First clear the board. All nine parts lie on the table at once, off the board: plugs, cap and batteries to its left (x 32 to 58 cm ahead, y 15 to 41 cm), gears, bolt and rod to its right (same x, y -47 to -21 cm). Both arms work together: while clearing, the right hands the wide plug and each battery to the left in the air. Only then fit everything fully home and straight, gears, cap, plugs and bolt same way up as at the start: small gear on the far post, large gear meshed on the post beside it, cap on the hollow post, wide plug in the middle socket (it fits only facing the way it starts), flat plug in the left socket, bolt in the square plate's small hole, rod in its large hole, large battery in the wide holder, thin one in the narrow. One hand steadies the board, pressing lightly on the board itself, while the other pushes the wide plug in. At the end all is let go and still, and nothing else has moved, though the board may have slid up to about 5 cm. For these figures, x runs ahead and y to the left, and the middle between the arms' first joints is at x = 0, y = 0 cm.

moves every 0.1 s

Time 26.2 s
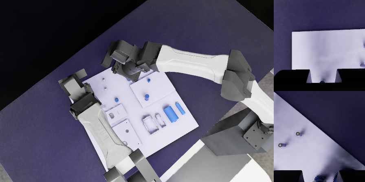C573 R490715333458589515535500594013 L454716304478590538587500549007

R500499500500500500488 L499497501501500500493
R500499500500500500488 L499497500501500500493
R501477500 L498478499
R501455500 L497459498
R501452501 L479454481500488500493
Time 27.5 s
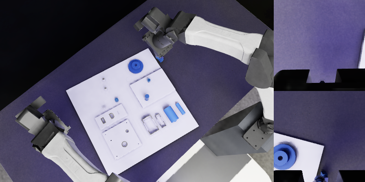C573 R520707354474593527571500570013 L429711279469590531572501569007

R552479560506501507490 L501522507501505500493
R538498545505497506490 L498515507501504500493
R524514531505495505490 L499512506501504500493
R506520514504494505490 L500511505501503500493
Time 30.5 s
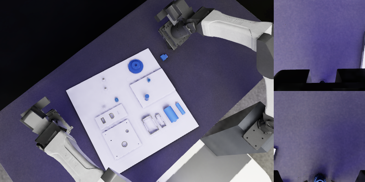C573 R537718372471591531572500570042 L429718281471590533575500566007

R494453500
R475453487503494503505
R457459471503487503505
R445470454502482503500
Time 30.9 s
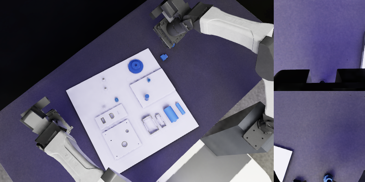C573 R531710370468590530569500572047 L429718281471590533575500566007

R439478447502480502500
R440486450501480502500
R444493454501481500500
R457497465500488499500
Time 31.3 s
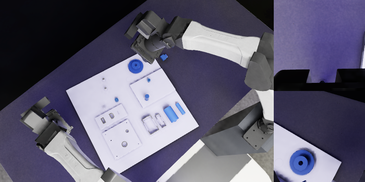C573 R507706350458588523548500588047 L429718281471590533575500566007

R469497473500494498500
R486495486
R497493496
R504493503
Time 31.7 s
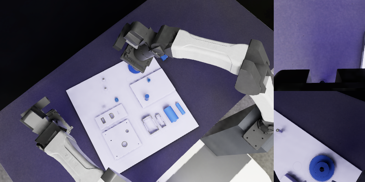C573 R500706343458589519542501591047 L429718281471590533575500566007

R503493505
R502493505
R501493506
R501494506
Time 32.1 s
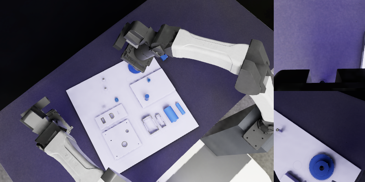C573 R501705343458589519543501590047 L429718281471590533575500566007

R502496505
R502498503
hold
hold
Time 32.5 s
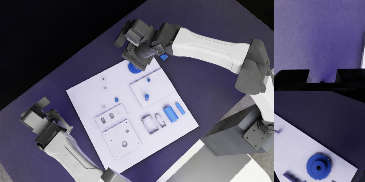C573 R501705345459589521545500589047 L429718281471590533575500566007

hold
hold
R499499499
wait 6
R494508502
R490517504
R487523506
R487528506
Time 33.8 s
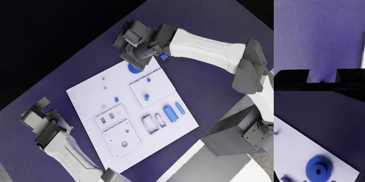C573 R500707345459589521545500589047 L429718281471590533575500566007

R489525505
R490519505
R491511505
R491507504501500503500
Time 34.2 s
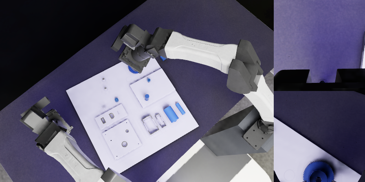C573 R499714346460589520545500589047 L429718281471590533575500566007

R493505503
R494505502
R496506502
R497507501
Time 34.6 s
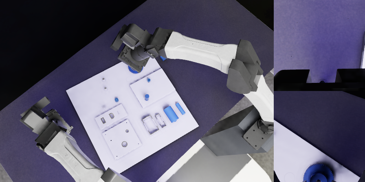C573 R497713347458588521545500589047 L429718281471590533575500566007

R497507500
R498506500
R499506500
R500503500
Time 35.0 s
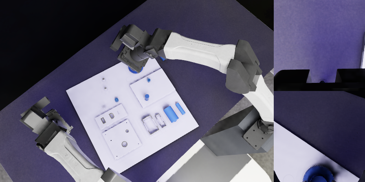C573 R497715347458588521545500589047 L429718281471590533575500566007

hold
hold
hold
R500500500500500500460 L500500500500500500529
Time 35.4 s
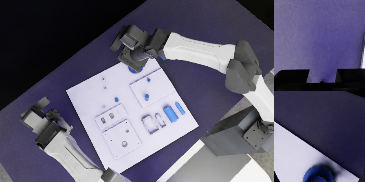C573 R497715347458588521545500589040 L429718281471590533575500566008

R500500500500500500460 L500500500500500500529
R500500500500500500467 L500500500500500500525
R501500500500500500471
R501500500500500500471 L500494500
